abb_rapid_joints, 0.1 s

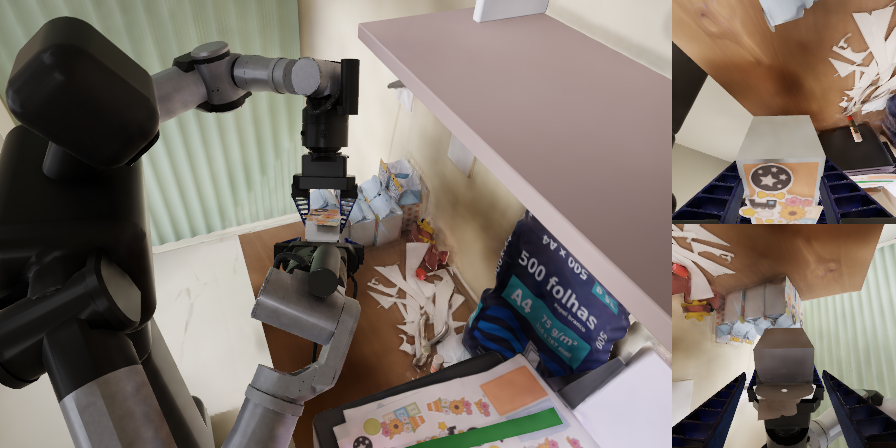R joints -25 -65 -1 -130 -99 60 69, 359 -80 218, 32 77 -55, -93 38 -1, 82. L joints -94 48 -59 -77 118 84 -32, 385 -16 186, -17 -46 -87, 93 -38 1, 62. Camera 189 -627 816, 24 68 -69, 94 -34 0
T_ROB_R: MoveAbsJ [-25.0,-64.6,-1.1,-129.9,-99.2,59.5,69.2], vmax, fine, tool0;
T_ROB_R: g_MoveTo 81.7;
T_ROB_L: MoveAbsJ [-93.9,47.7,-58.7,-77.0,117.8,84.3,-31.9], vmax, fine, tool0;
T_ROB_L: g_MoveTo 62.2;

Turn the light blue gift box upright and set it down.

T_ROB_R: MoveAbsJ [-25.3,-64.3,-0.2,-130.2,-98.0,59.1,69.5], vmax, fine, tool0;
T_ROB_R: g_MoveTo 76.8;
T_ROB_L: g_MoveTo 60.4;
